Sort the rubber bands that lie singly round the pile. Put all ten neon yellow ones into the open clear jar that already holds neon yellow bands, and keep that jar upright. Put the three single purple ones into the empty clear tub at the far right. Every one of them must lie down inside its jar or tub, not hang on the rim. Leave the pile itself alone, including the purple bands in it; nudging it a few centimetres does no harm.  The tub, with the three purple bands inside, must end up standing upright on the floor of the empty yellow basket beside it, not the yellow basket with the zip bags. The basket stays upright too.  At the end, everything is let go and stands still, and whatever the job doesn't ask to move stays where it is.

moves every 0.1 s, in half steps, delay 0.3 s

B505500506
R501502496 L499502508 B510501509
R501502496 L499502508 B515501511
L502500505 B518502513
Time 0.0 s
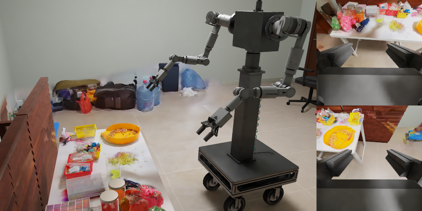C520 R478673814434570474466503594076e604622866 L559679605430567477469500595076e694623647 E500545

L501500504 B519502514
L501500504 B519503514
L500500504 B520503514
B520503514
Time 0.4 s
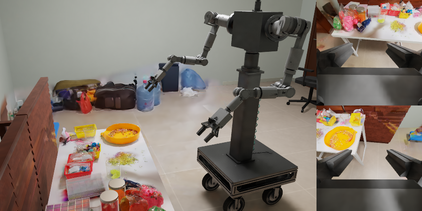C520 R474673809434570473464503593076e600622864 L559680601430567475467500594076e693623646 E500545

B520504515
B520504515
B520504515
B519504514
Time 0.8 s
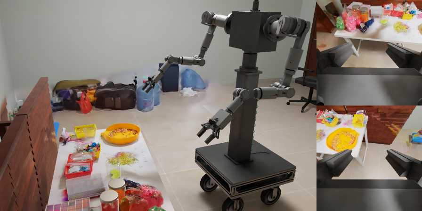C520 R469673802435570471462503592076e594622860 L559680596431567474464500593076e692623644 E500545

B519503514
B519503514
B520503514
B520503515
